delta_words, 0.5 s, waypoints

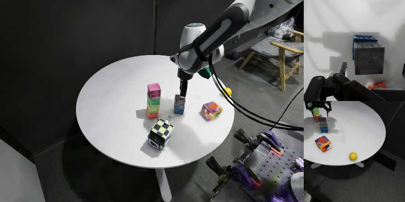R 163 549 598, 1 100 -3, -15 -3 -99, 88. Camera 687, 1 71 71, 100 -1 0

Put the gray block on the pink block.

R left 2 down 57 away 4 tipaway 2 ccw 3 close 1
